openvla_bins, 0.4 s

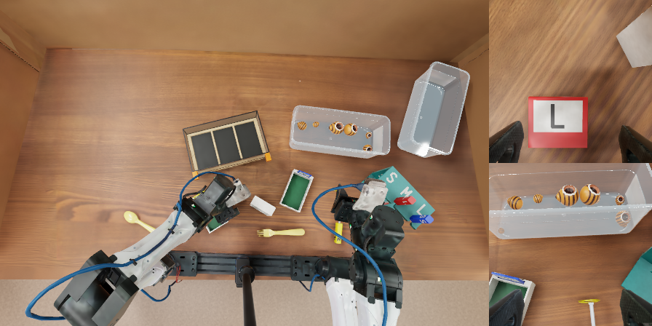R 291 76 676, 13 -61 78, 98 18 -3, 62. L -47 123 828, 35 0 94, 51 84 -19, 66. Camera 862, 0 -20 -98

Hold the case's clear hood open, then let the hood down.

128 128 128 128 128 128 168 108 121 92 141 125 82 178
